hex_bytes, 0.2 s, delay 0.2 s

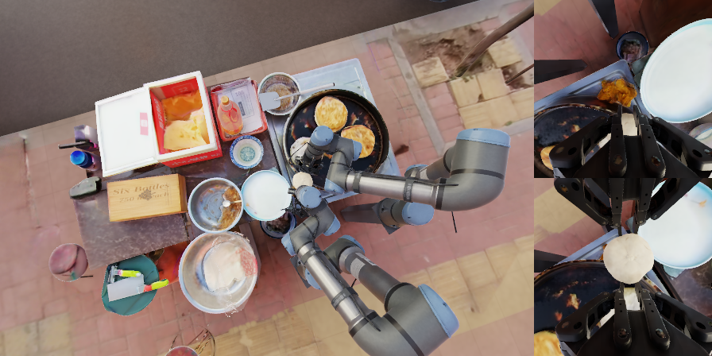R 178 1147 227, -7 97 -24, -97 -1 26, 24. L 152 1150 116, 2 99 16, -99 -1 16, 24. Camera 1250, -1 99 16, 100 1 0

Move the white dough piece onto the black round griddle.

6DA6767A57E580087ABA86FE68682C8127E7884B9F
